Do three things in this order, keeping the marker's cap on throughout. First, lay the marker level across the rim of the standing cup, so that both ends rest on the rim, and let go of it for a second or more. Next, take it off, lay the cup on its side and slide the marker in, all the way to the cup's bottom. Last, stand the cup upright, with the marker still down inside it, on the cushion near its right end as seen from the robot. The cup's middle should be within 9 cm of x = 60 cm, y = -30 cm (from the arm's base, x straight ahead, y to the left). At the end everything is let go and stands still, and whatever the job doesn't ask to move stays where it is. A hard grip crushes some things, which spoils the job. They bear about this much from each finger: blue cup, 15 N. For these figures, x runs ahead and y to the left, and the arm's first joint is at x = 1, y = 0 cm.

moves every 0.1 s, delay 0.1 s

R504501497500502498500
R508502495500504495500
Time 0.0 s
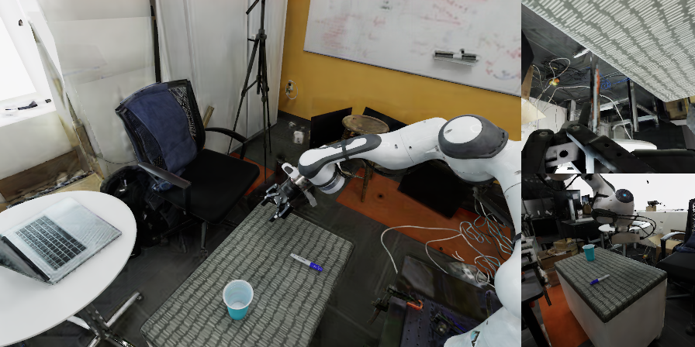C538 R515691430435571474532495405088e632579384

R519505488500511489500
R531508482500517482500
R545509474500523474500
R554507469500527469500
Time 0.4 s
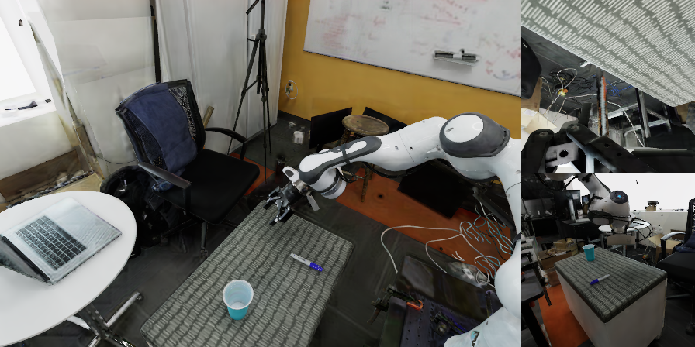C538 R518694427438575479521491403088e630575383

R560503467501529465500
R563499467502531464500
R563495468503532464500
R562493469503533465500
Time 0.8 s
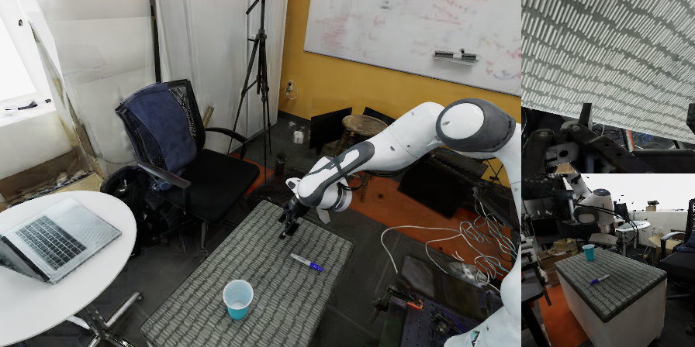C538 R532701417461592490491485401088e617559374

R556491471503531469500
R550492473503529473500
R540493477502522480500
R532494483500517485500
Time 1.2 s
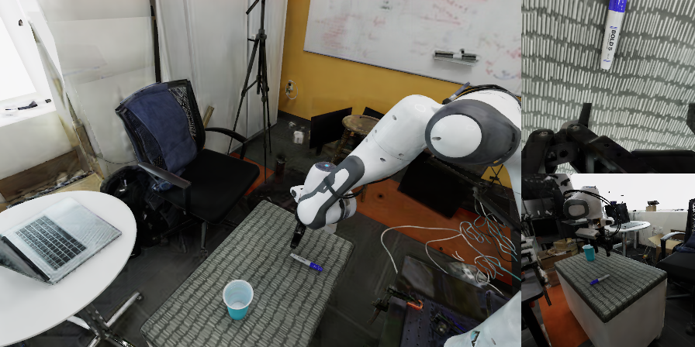C538 R546702409490599499461495408088e598548358

R523494490500510491500
R516493495499506495500
R512493498499503497500
R509492498499502498500
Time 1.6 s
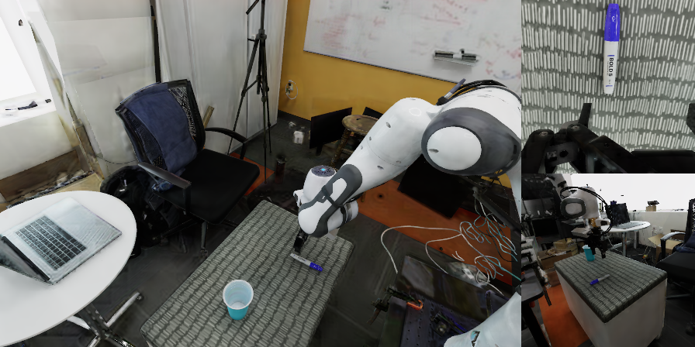C538 R551703406498600501451500413088e593546352

R507492497
R505492496
R504492496
R503494497
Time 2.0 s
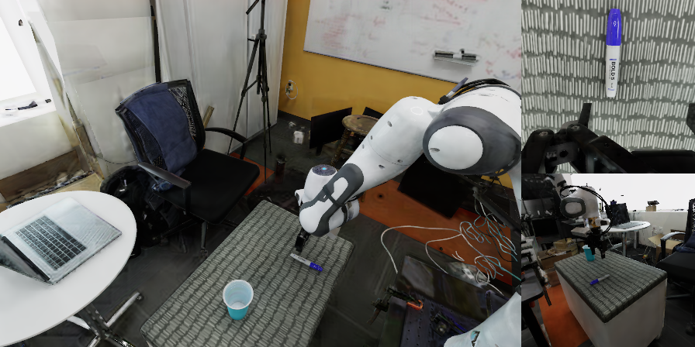C538 R553702406499600500450500413088e594546351

R502496498
hold
hold
R499502500
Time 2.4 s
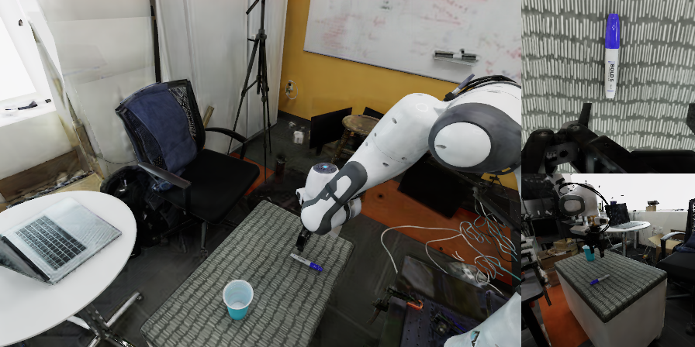C538 R553700405500600500450499414088e594544350

R499502501
R499502501
R499502501
R499502501
R499502501
R499502501
R499502502
R499502502
R499502501
R499502501
R499502501
R499502501
R499502501
R499502502
R498501502
R498501502
R499500501
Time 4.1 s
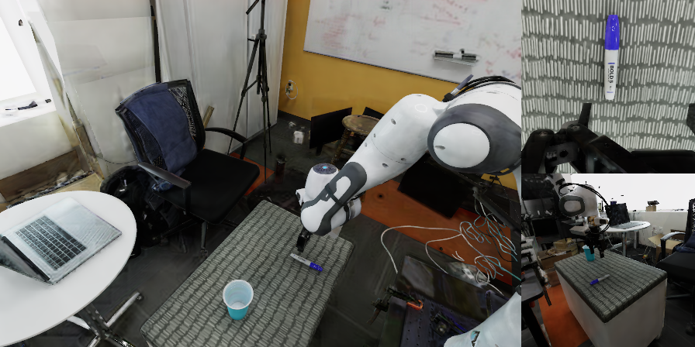C538 R553701405500600500450500413088e594544350

R499500501
hold
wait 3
R502505500500500500460
R504511501500500500460
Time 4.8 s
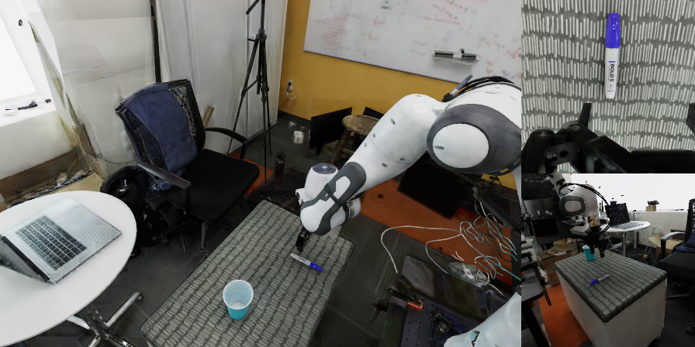C538 R553701405500600500450500413086e594545351

R508525502500501500462
R512537505500501500473
R516552507501502500483
R517562508500502501492
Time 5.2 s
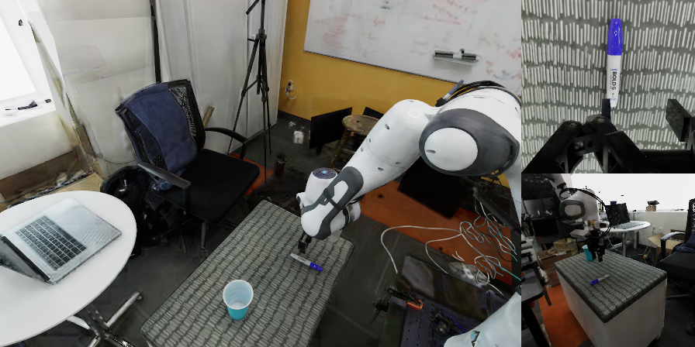C538 R556709405501600500449500414048e592550354

R513562507
R508560506
R500549505
R495539504
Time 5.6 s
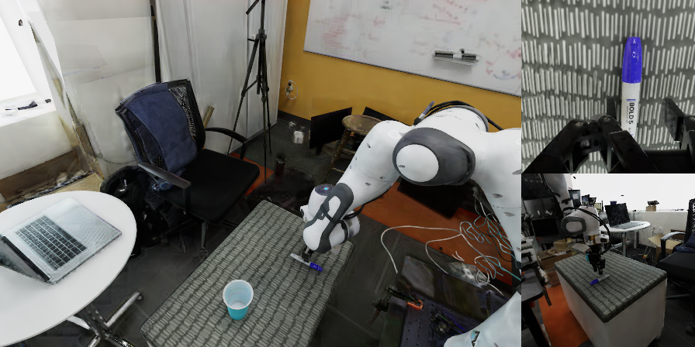C538 R562724406503600500447501415048e589561360

R493528503
R492520503
R493513502
R494509502
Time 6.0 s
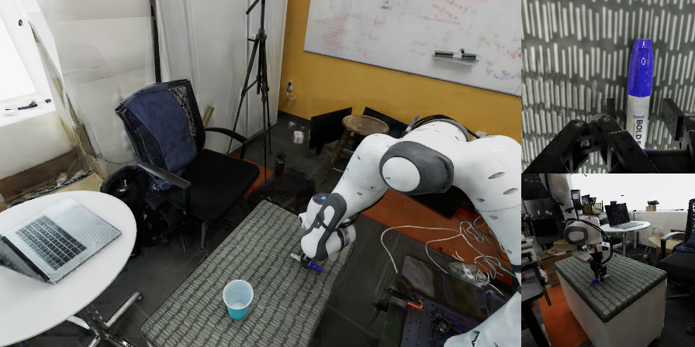C538 R562733407503600500448501415048e588569363

R495505501
R496502501
R496501500
R496500500
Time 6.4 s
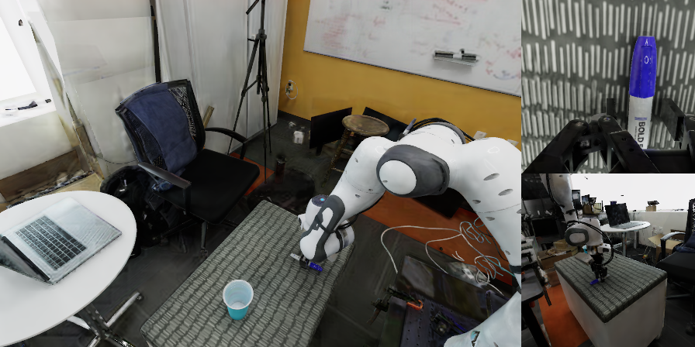C538 R561735407502600500448501415048e588571364

R498500500
hold
hold
hold
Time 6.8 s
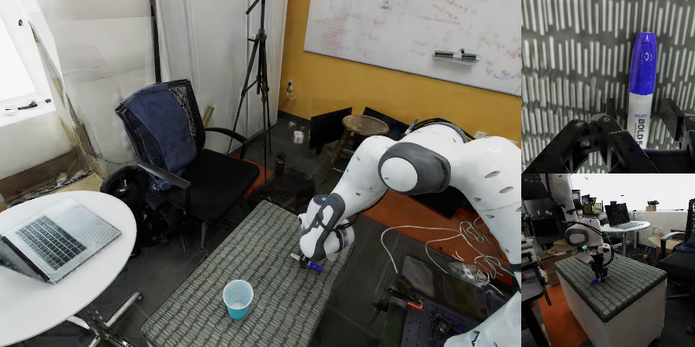C538 R561735408500600500448500415048e589571365

hold
hold
hold
hold
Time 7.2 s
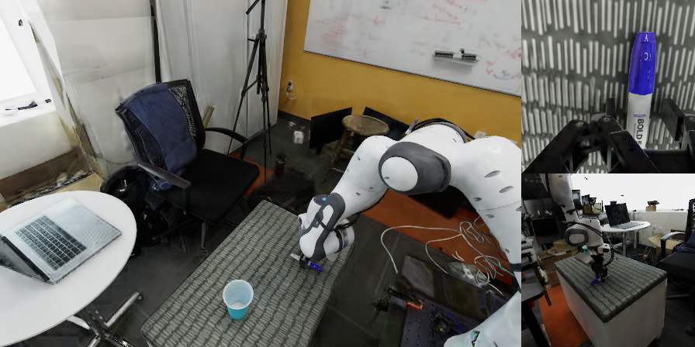C538 R560735407500600499448499415048e589571365

hold
R500500500501500499460
R500500500501500499460
R500500500501501499460
R501500500500501499465
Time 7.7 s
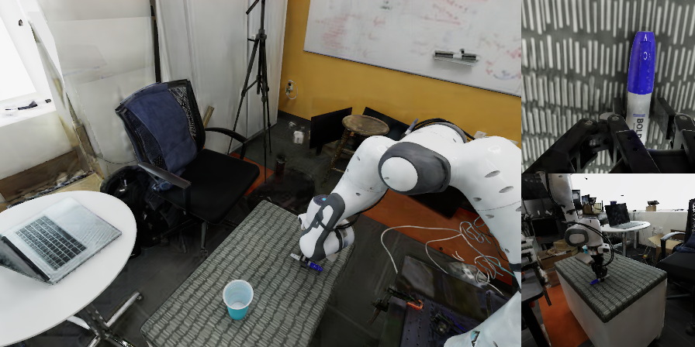C538 R560735407499600499448499414031e589571365

R502499501500501499475
R502499501500501499481
R502499501500501499481
R501500500500501499481
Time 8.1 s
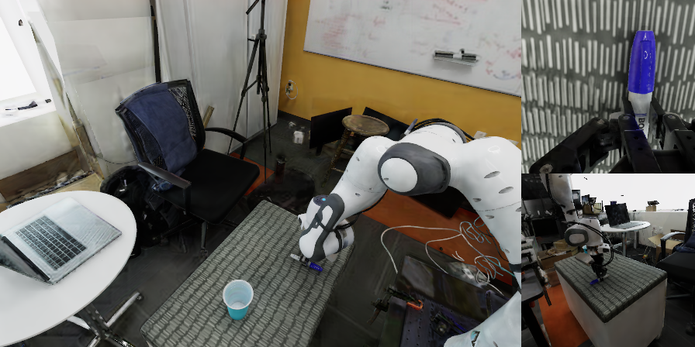C538 R560735407500600500448500415020e588571365

hold
hold
hold
hold
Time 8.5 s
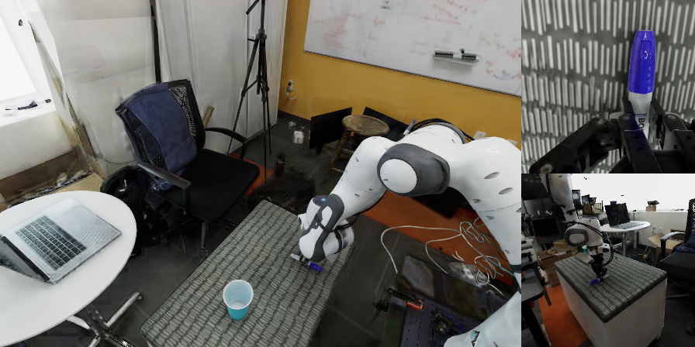C538 R560735407500600500447500415020e588571364

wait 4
R500495499
R500490499
R500478499
R500465499500499500490
R492452492500496500490
R486442483499492500490
R471441468499485500490
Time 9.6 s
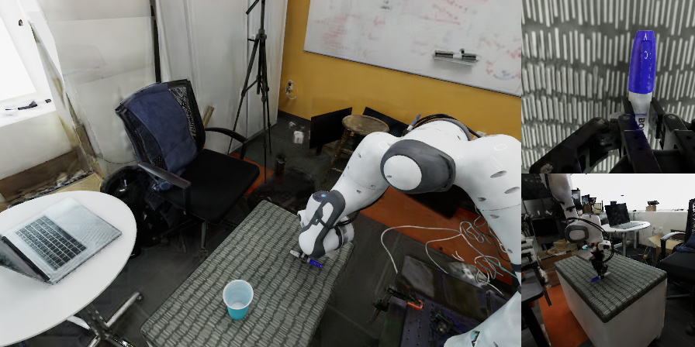C538 R558729408500600501448501415020e588567362

R460443457499478500490
R450448448499472500490
R445452444500469500490
R443455443500468500490
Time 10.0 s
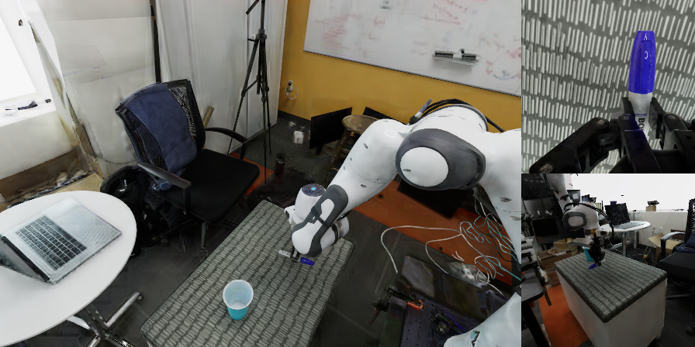C538 R541714396499600500468500405020e585555351

R442456444500467500490
R442458445500467500490
R441460447500467500490
R439468449500471500490
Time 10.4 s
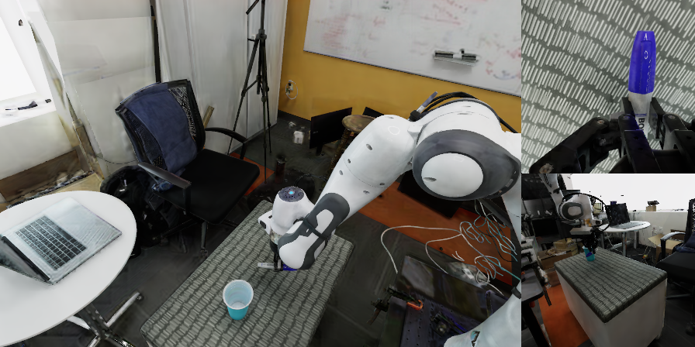C538 R524705381498600500494500400020e582550342

R437477451500475500490
R441490456500481500490
R444501460500486500490
R456508472500491500490
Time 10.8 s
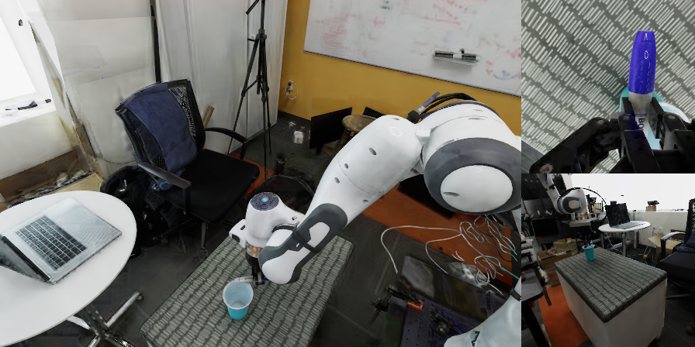C538 R504698363498600499518500402020e578549334

R466512482500494500490
R480511493500496500490
R489507500
R494503504
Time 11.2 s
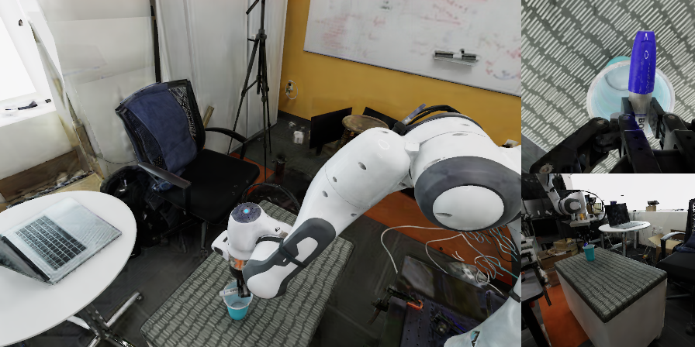C538 R497701358498600499522500402020e574552331

R496500504
R497499503
R498499502
hold
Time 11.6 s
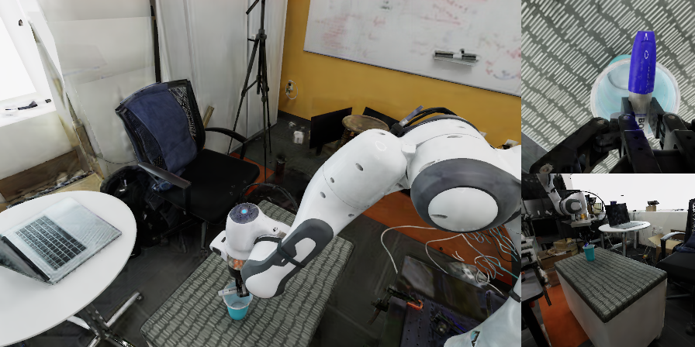C538 R496701359498600500523500403020e574553332

hold
hold
hold
hold
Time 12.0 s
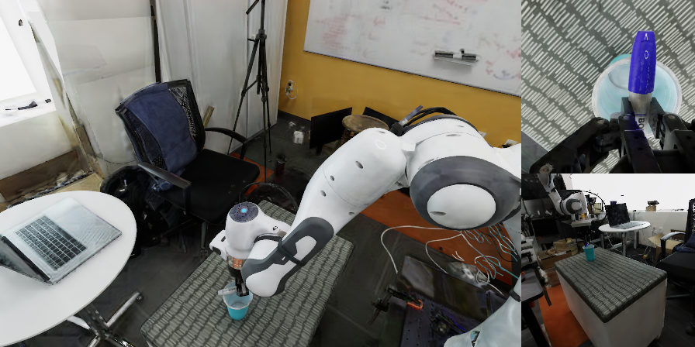C538 R496701359498600499523500403020e574553333

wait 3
R498502500
R497505500
R496506500
R495508499
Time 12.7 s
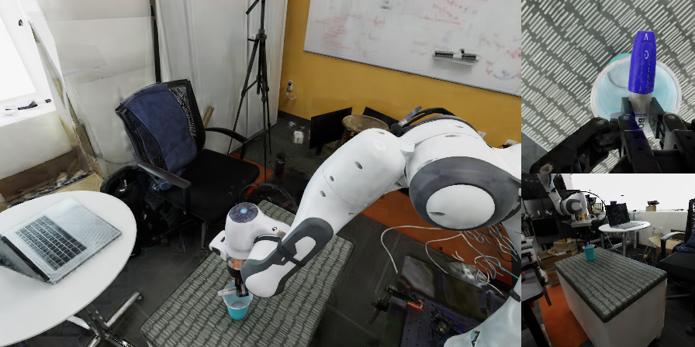C538 R495701359498600499523500403020e574554333

R495509499
R495508499
R496507499
R497507500
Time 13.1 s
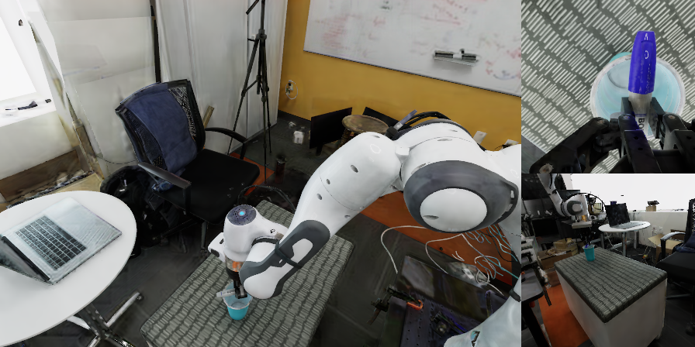C538 R495704359498600499523499403020e573556333

R497507500
R498506500
R498506500
R498506500
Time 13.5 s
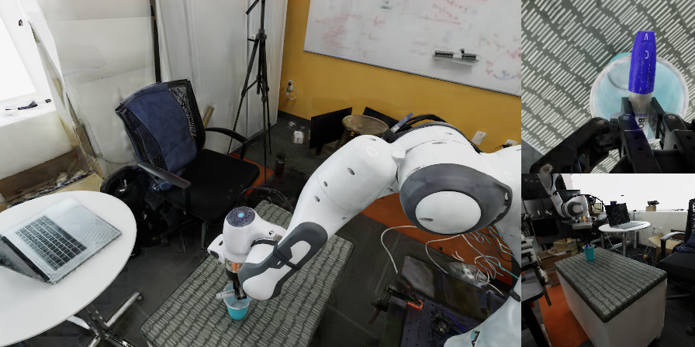C538 R494705359498600499523499403020e572557333

R499507500
R499508499
R499510499
R499511499
R500500500
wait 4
R501500500500500500527
R501500500500500500527
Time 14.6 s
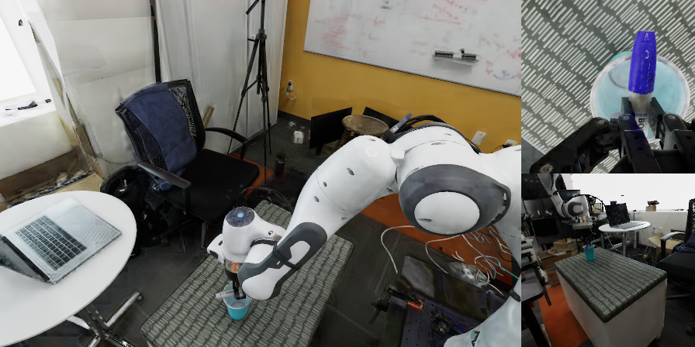C538 R494705359498600499523499403020e572557333

R501500500500500500527
R501500500500500500518
R501500500500500500509
hold
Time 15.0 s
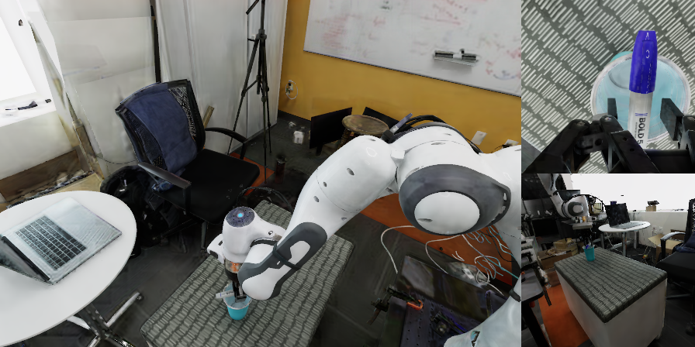C538 R494705359498600499523499403047e572557333

hold
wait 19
R499500499500500500460
R499500500500500500460
R499500500500500500460
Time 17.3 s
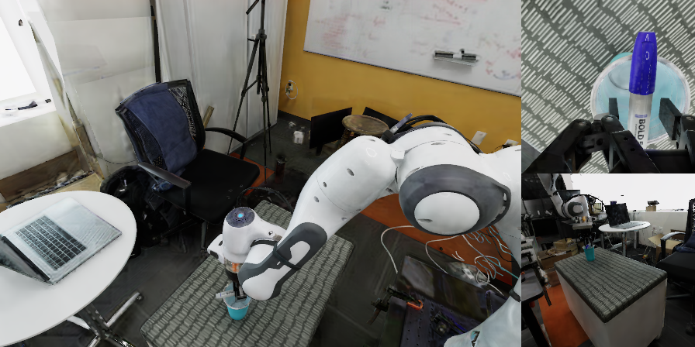C538 R494705359498600499523499403039e572557333

R500500500500500500467
R500500500500500500476
R500500500500500500481
R500500500500500500481
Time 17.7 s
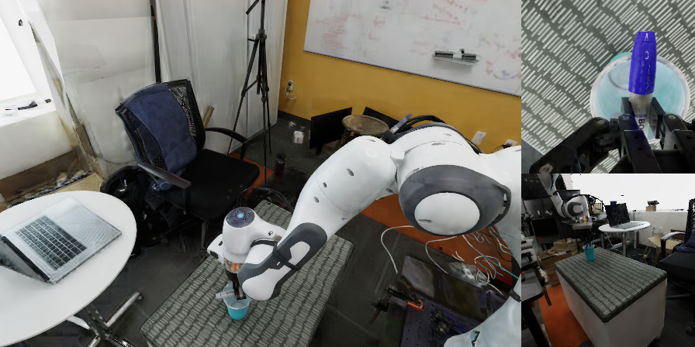C538 R494705359498600499523499403020e572557333

R500500500500500500481
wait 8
R500496500
R500493500
R501485501500499500490
R503478502500498500490
R512474506500491500490
R523472509500485499490
R538478516500476498490
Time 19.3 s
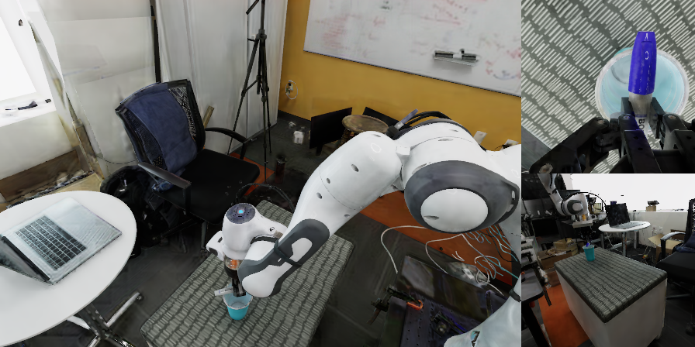C538 R494700360497600500529501404020e575554334

R550484521500468497490
R557489524500462497490
R559493525500459498490
R554502522500460499490
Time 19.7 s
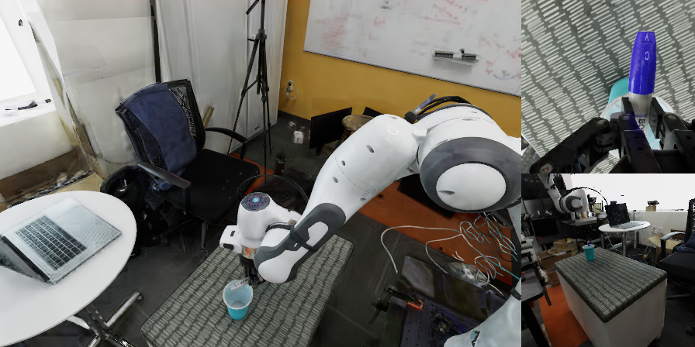C538 R506698367500600500554500416020e580549337

R548510519500463500490
R536527512500471501490
R525542506499478501490
R512555501499485501490
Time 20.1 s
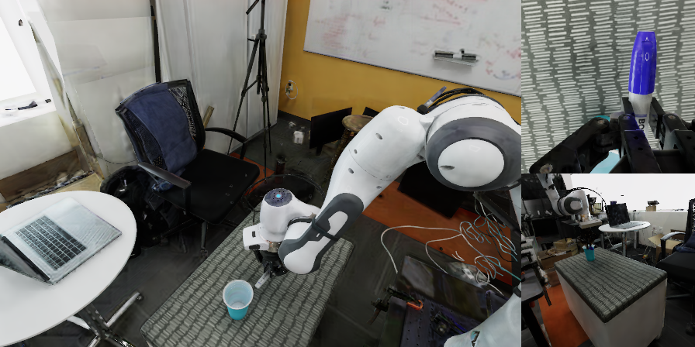C538 R522703374501600501580499440020e585549344

R503566499499490501490
R497567501500494501490
R493565504500496501490
R490555506501497501490
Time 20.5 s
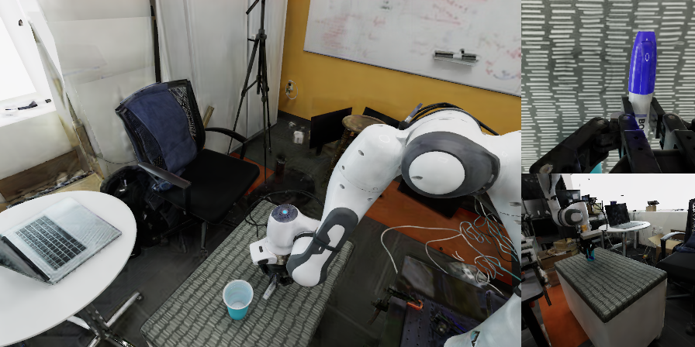C538 R526720373502600499584498446020e581558349

R489547506501497501490
R488535506
R489527505
R490519505
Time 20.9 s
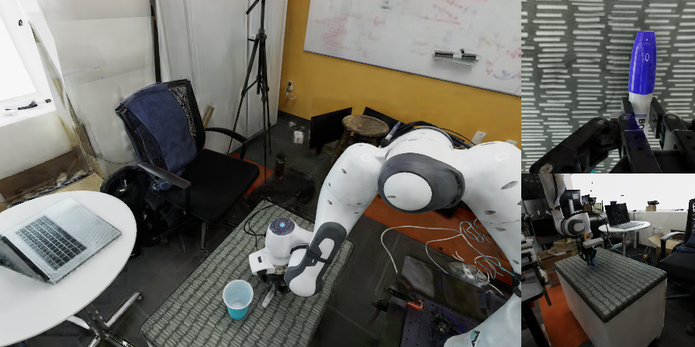C538 R525729373502600499584498446020e577567351

R492515505
R493511504
R493508504
R494507503
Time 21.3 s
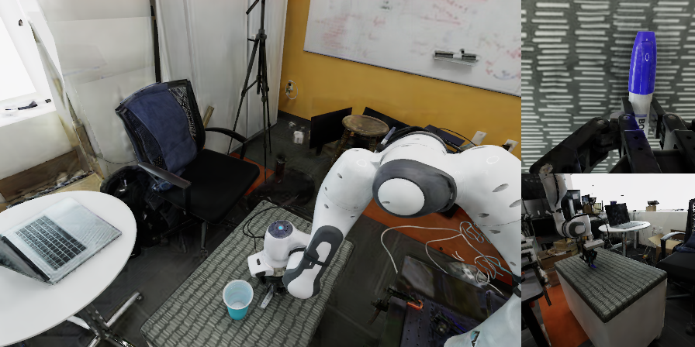C538 R525732373501600499584498446020e576570351

R494506503
R495506502
R497505502
R498504501
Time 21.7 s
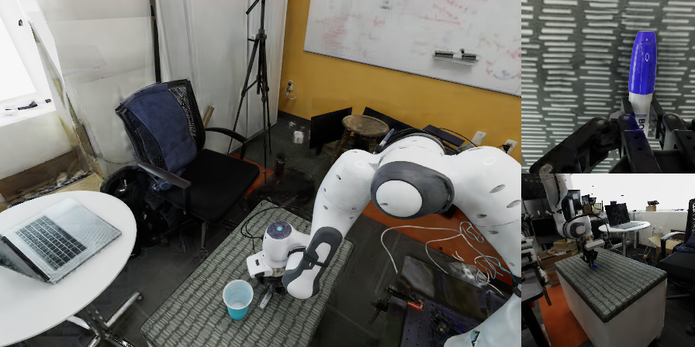C538 R523733374501600500586499448020e576571351

hold
hold
hold
R501498500
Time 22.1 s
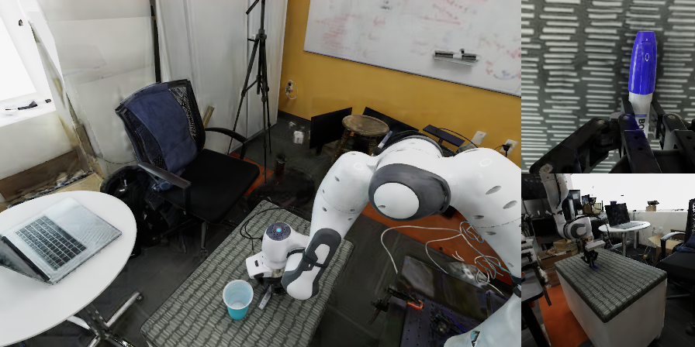C538 R523734374501600500586499448020e575573352

R501498500
R501498499
R501498499
R501498499
R501498498
R501498498
R501498498
R501498498
R501498498
R501498498
R501498498
R501498498
R500498499
R500498500
R500498500
hold
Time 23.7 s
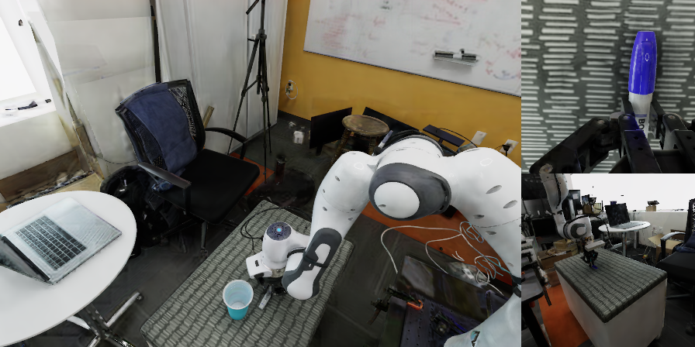C538 R523734374501600500585500448020e576573352

hold
R501500500500500500540
R500500500500500500540
R500500500500500500540
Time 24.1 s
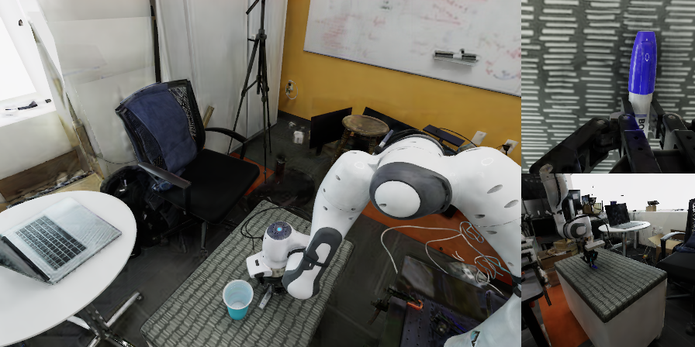C538 R523734374501600500585500448024e576572352

R500500500500500500540
R500500500500500500540
R500500500500500500540
R500500500500500500531
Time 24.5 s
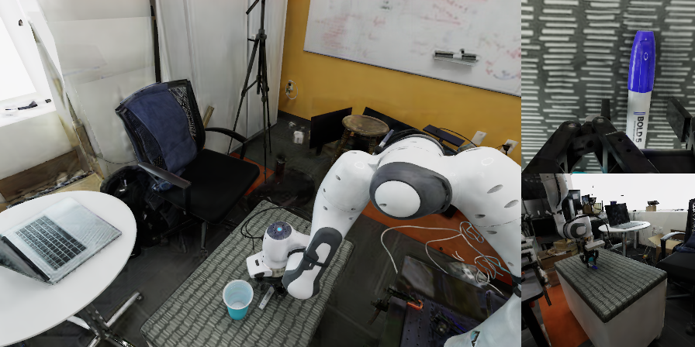C538 R523734374501600500585500448062e576572352

R500500500500500500522
R500500500500500500513
hold
hold
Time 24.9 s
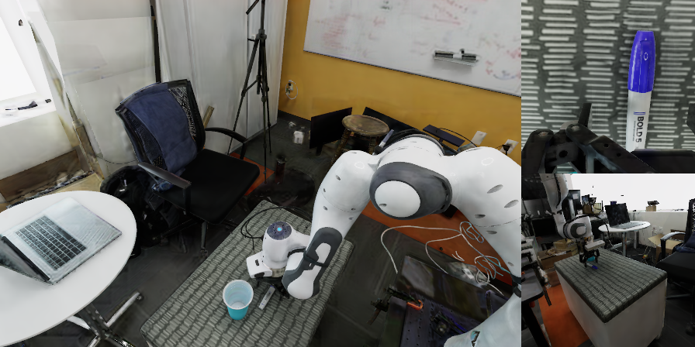C538 R523734374501600500585500448088e576572352

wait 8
R500496500
R500491500
R500479500
R500468500
R501454500
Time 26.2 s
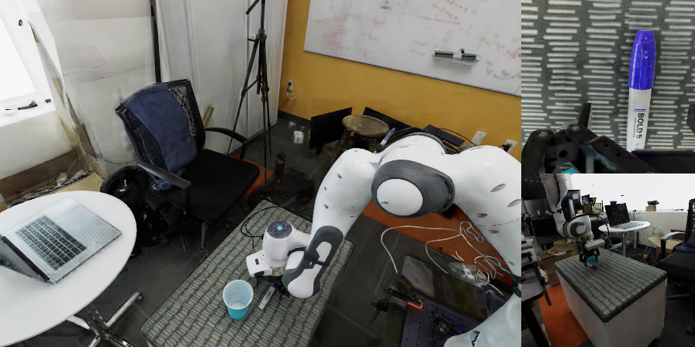C538 R523731374500600500585500448088e577570351

R503445499
R506439498
R508436497
R508438495500499497500
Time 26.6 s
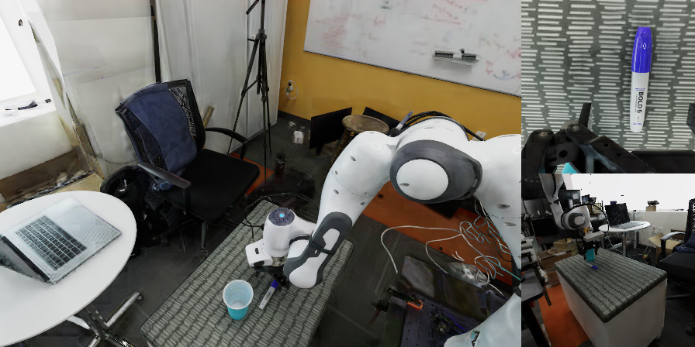C538 R521715375498600501585502447088e582557349

R507441493502498497500
R501452486508495495500
R496461479514491494500
R487475470524486491500
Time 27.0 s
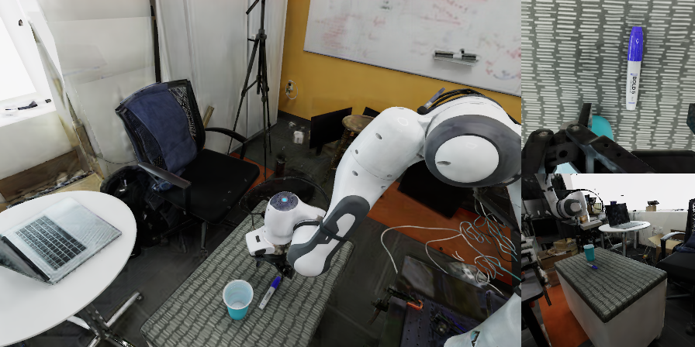C538 R520700373499600506587504451088e585546340

R479485463531483490500
R473492460537481489500
R468494461540480490500
R464495466542479491500
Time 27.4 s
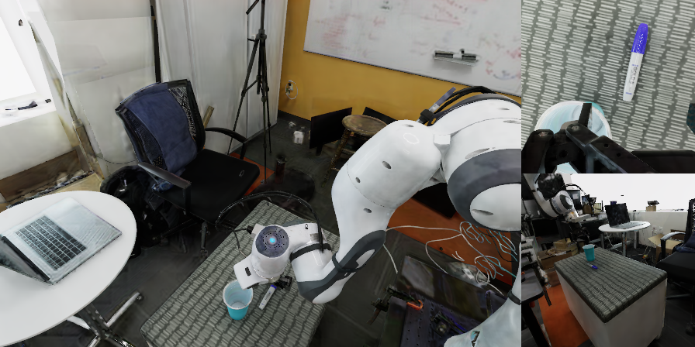C538 R515696359504593537596507472088e578544318

R459497473543478492500
R455502479543479493500
R453506481542479494500
R456518486537481496500
